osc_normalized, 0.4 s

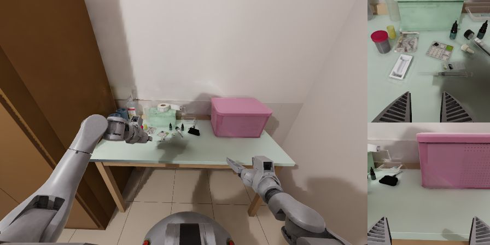R 331 -256 118, 94 0 -34, 0 -100 0, 118. L 506 257 108, 71 -6 -70, -9 -100 0, 44. Base. Camera -119 25 597, 86 0 -51, 0 -100 0

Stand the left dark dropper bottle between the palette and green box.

[0.000, 0.000, 0.000, 0.000, 0.000, 0.000, -0.97, 0.000, 0.000, 0.000, 0.000, 0.000, 0.000, 0.26, 0.111, -0.056, 0.000]
